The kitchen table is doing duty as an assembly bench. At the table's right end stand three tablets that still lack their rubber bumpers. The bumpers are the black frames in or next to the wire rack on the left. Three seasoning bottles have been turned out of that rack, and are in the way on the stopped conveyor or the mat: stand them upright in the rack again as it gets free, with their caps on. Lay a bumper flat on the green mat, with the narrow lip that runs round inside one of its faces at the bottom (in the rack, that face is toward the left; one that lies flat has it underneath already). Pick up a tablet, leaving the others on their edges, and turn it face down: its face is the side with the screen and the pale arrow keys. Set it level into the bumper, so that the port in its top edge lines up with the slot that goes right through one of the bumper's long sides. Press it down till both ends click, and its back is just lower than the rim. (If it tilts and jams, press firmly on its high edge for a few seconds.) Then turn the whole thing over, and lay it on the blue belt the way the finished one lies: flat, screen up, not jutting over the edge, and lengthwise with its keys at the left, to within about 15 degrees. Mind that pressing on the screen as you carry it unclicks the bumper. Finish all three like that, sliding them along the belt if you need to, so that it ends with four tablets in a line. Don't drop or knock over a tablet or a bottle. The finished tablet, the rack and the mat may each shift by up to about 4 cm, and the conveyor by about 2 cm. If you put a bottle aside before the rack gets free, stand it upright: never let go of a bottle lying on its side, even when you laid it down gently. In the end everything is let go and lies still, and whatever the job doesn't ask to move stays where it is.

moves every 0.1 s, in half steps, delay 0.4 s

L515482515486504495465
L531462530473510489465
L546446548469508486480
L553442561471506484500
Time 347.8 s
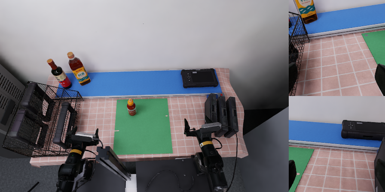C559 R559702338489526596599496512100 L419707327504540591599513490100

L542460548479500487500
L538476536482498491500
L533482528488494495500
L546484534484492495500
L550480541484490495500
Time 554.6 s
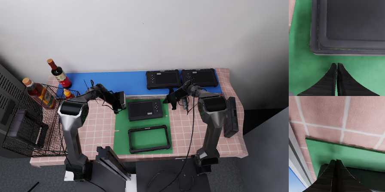C559 R523737379447584507511516402000 L462737371550587497509491401000

R500506500 L498504506
R500504500 L500502504
R500504498
hold
hold
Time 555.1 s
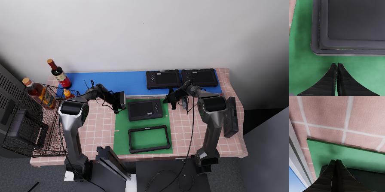C559 R523737379447585508512517402000 L462737372550587497509491401000

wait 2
R492500498 L504500502
R484502495498498498500 L512500503498498500500
R478502493 L518498503
R478502495 L520498501
R476496493498498500500 L528494497498498496500
R475492489496498504500 L530490496498498494500
R473490487494496506500 L534486494498498492500
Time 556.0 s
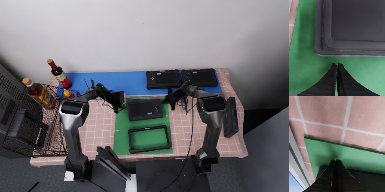C559 R521738378448585507513517402000 L462737373550587497510491401000

R465486480491496510500 L540484492499500490500
R457482474489494511500 L551478491499500488500
R448480469489492513500 L559474491497500484500
R447468471489492513500 L557462491501500486500
R447454473489492513500 L557448491503502486500
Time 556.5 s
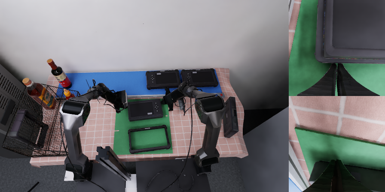C559 R519738377448585506514516402000 L464737373551586497511490401000

R447442473489492513500 L556438493505502486500
R447432475493490514500 L556428493507502486500
R445424477495490514500 L557422491509502486500
R445422477495490516500 L557422489509504486500
R446420467495490516500 L555424475507504488500
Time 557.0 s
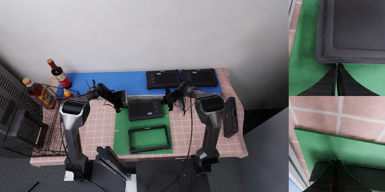C559 R519738377448585506512514402000 L464736374551586498512490401000

R448420455495488514500 L556426461507504488500
R451420447495488514500 L557426451507506488500
R453424441493490514500 L557430449507506488500
R458436430491490514500 L555440439503506490500
R460444420491490512500 L556446431503506490500
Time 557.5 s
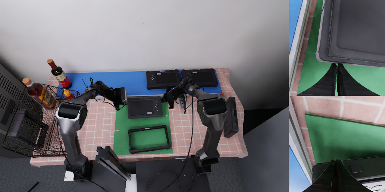C559 R519730377448585507511514402000 L465728375551586505514497401000

R462450414491490512500 L554452427501506490500
R467456410489490511500 L552456425501506490500
R467468410487490509500 L552464427499504490500
R468478414487490509500 L550470432499504490500
R468484420487490509500 L547478438497504490500
